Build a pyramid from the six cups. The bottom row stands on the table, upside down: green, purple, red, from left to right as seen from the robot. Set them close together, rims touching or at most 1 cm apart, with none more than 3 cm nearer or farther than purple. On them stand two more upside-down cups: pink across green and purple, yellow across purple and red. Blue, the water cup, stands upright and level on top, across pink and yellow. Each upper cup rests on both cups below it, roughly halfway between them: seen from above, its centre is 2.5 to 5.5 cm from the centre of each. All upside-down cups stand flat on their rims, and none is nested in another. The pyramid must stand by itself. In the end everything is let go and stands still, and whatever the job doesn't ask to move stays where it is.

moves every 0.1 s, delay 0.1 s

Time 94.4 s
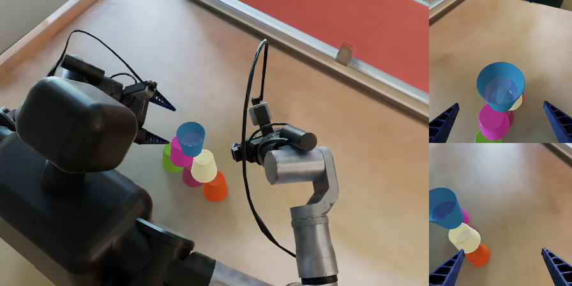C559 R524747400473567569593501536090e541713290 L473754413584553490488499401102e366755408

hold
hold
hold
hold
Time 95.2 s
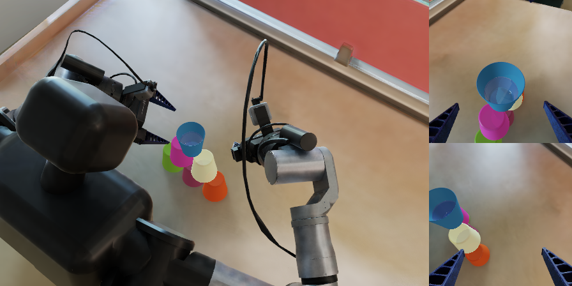C559 R524747400473567569593501536090e541713290 L473754413584554490488499401102e366755408

done
